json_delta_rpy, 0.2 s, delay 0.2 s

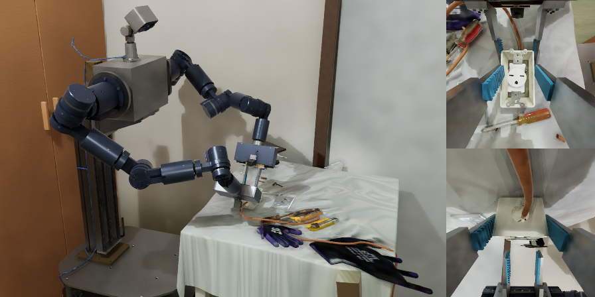R 500 -43 32, 7 76 -65, -100 9 0, 61. L 500 -7 84, -4 -48 -88, -100 9 0, 44. Camera 994 -1677 871, -32 88 -34, 94 34 0

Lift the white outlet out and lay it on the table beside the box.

{"right": {"grip": 0.57}, "left": {"position": {"x": 1.3, "y": 2.4, "z": -2.8}, "grip": 0.47}}
